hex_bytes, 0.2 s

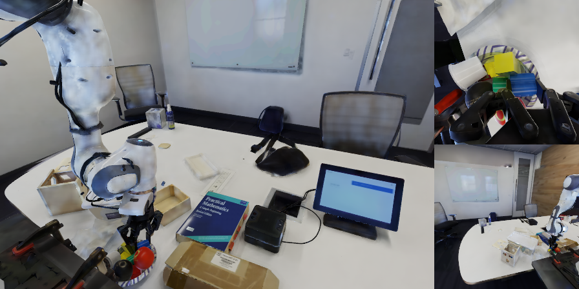R -257 588 463, -14 98 -14, 69 20 70, 42. Camera 647, -1 46 89, 100 3 0

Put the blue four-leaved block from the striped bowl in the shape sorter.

80C7FE664800800800F7C
